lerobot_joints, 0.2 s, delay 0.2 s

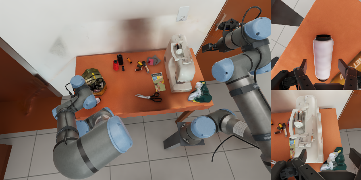R joints -71 -54 -113 -76 82 16, 377 -403 428, 48 1 -88, 1 -100 -1, 88. L joints -58 -61 -156 -53 90 -97, 247 346 51, 0 0 -100, 78 62 -1, 68. Camera -166 40 1037, 45 -2 -89, -4 -100 0
{"right_j1.pos": -71.3, "right_j2.pos": -54.1, "right_j3.pos": -112.8, "right_j4.pos": -75.7, "right_j5.pos": 81.8, "right_j6.pos": 15.5, "right_grip.pos": 100, "left_j1.pos": -57.9, "left_j2.pos": -61.2, "left_j3.pos": -155.9, "left_j4.pos": -53.5, "left_j5.pos": 90.0, "left_j6.pos": -97.1, "left_grip.pos": 78}

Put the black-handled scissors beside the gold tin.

{"right_j1.pos": -71.3, "right_j2.pos": -54.1, "right_j3.pos": -112.8, "right_j4.pos": -75.7, "right_j5.pos": 81.8, "right_j6.pos": 15.5, "right_grip.pos": 100, "left_j1.pos": -73.2, "left_j2.pos": -57.6, "left_j3.pos": -148.7, "left_j4.pos": -64.1, "left_j5.pos": 90.1, "left_j6.pos": -106.7, "left_grip.pos": 57}
